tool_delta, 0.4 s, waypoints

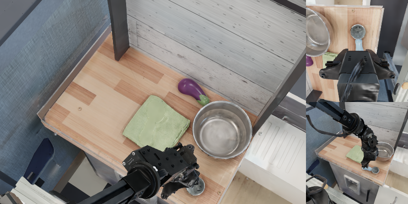R 44 709 162, 8 99 15, -48 17 -86, 36. Camera 778, 0 92 39, 100 0 0

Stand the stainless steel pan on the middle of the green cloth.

R529433498498501504501
